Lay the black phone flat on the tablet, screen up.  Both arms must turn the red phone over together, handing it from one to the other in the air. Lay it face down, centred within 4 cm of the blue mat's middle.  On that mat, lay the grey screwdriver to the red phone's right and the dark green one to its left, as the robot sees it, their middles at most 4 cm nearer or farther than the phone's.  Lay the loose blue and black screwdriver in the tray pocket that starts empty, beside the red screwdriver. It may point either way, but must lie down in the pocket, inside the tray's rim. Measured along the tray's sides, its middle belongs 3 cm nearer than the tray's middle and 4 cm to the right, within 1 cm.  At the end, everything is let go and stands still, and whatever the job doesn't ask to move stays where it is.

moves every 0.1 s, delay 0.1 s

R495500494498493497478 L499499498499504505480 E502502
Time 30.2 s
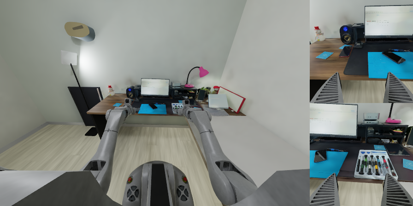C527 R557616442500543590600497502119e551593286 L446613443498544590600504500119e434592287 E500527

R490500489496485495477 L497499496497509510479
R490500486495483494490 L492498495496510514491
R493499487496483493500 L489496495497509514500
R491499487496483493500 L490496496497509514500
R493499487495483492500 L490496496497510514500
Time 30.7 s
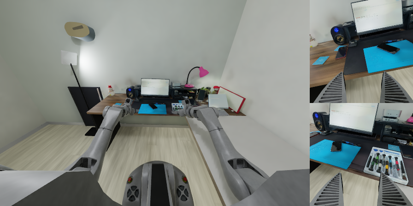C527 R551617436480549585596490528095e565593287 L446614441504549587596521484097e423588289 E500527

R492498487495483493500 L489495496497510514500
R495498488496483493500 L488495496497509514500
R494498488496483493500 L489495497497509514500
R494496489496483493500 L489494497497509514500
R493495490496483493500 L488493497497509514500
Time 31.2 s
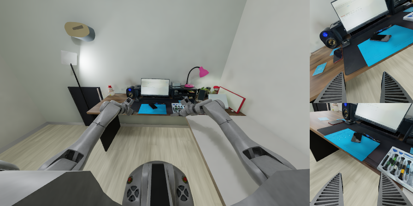C527 R544618428462560570580484557095e582586292 L445615438508556582584540464097e410578293 E500527

R494495491497483493500 L489493497497510513500
R493494491497482494500 L489493497498510513500
R493494490497482494500 L489492499498510514500
R493493491497483493500 L491492498498510514500
R493493492497483493500 L490490499498509513500
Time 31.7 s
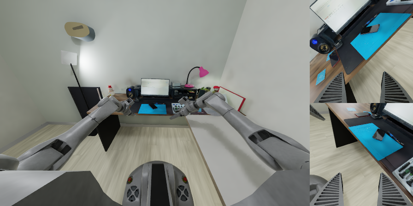C527 R538619420449570550556483581095e591576300 L443616435509564576565554447097e401566296 E500527

R493492492497483494500 L491491499498510513500
R493492493497483494500 L492490499498510513500
R491493492497483494500 L490491499498510513500
R489493492497483494500e497470523 L491491499498510513500
R488493491497482494500e495468523 L491492500498510514500
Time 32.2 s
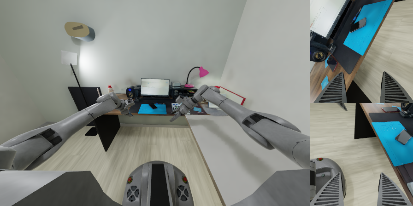C527 R533620413445579526526486596095e590565310 L441616432508570571541562433097e395554300 E500527

R493487495498483494500 L491492500498510513500
R489488493498482494500 L491491499498510512500
R486493491498482494500 L491492498498510512500
R488489494500482495500 L491494497498511512500
R488486496501482495500 L491495496498512512500
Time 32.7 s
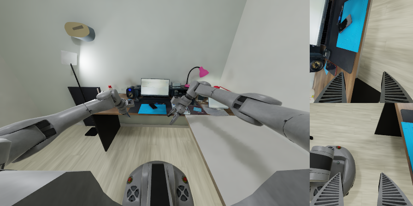C527 R528621405450586503493493600095e584550321 L438616429505576565513564424097e393545302 E500527

R487487495503482495500 L490496495497512511500
R485485497505481495500 L491496494497513511500
R485492491504481496500 L490497494498513510500
R484491493506481496500 L490499493498513510500
R485495490506481496500 L488500491497514509500
